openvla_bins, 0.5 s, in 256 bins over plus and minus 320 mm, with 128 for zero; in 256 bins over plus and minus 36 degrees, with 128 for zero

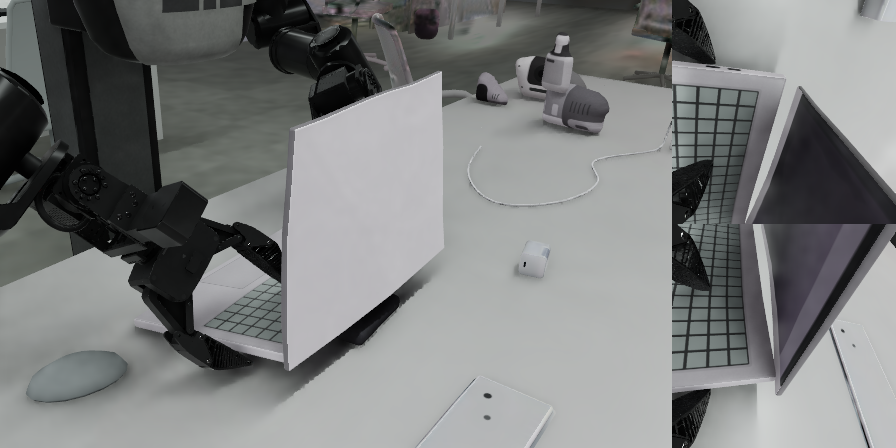R -67 113 707, 69 56 46, -38 82 -43, 92. L 50 34 879, 19 92 -35, -45 -24 -86, 92. Camera 443, 3 -90 -43

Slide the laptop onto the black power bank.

125 135 125 133 124 135 255 131 132 134 132 125 136 255
